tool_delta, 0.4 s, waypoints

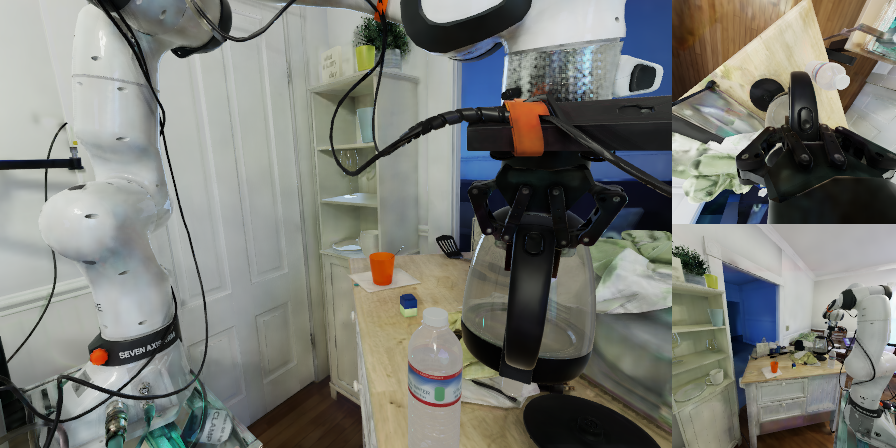R 215 130 354, 6 98 17, -86 -4 51, 40. Camera 385, -1 21 98, 100 5 0

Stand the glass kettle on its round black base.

R499478478504495496461
